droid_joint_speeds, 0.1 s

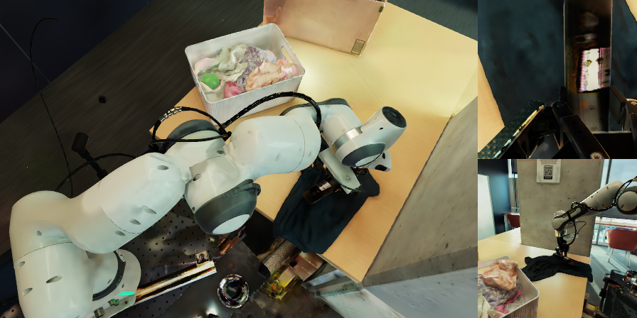R joints -15 63 -2 -61 0 112 -6, 684 -201 74, -20 4 -98, 17 99 0, 45. Camera 204 -289 1013, 29 34 -90, 76 -65 0

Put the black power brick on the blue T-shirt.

[0.00, 0.01, 0.00, 0.01, 0.00, 0.00, 0.00, 0.96]
